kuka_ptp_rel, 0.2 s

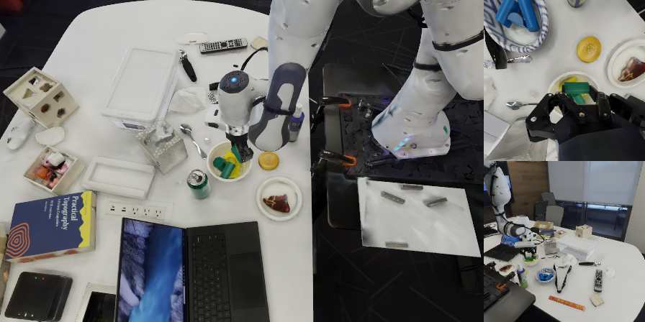R joints 10 38 -3 -135 8 171 -35, 467 52 85, -2 -1 -100, -57 82 1, 60. Camera 416 544 994, 4 -45 -89, -100 -8 0

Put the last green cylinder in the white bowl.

PTP_REL {A1 -0.44, A2 0.12, A3 0.36, A4 0.00, A5 0.07, A6 0.24, A7 -0.24}
GRIP(19.1)
